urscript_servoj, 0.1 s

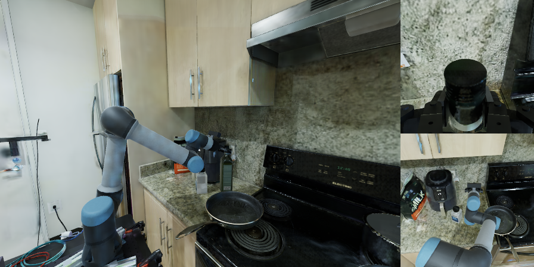R joints -203 -78 110 -185 -75 -8, 701 -79 301, 90 -9 -43, -10 -99 0, 27. Camera -30 -754 568, 60 78 -15, 79 -61 -1
servoj([-3.5384, -1.3606, 1.9233, -3.2375, -1.3056, -0.1310])
rq_move(173)

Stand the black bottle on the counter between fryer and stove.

servoj([-3.4934, -1.1920, 1.7529, -3.2530, -1.3793, -0.0937])
rq_move(255)
